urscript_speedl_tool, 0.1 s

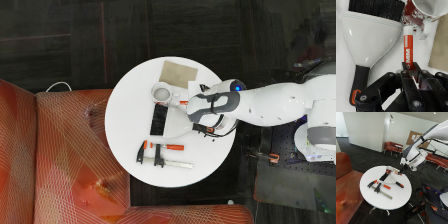R 103 1332 255, -36 93 5, 0 -5 100, 16. Camera 1422, -1 99 16, 100 1 0

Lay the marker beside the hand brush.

speedl(in_tool([-0.045, -0.003, 0.068, 0.00, 0.00, 0.29]), a=5)
rq_move(255)
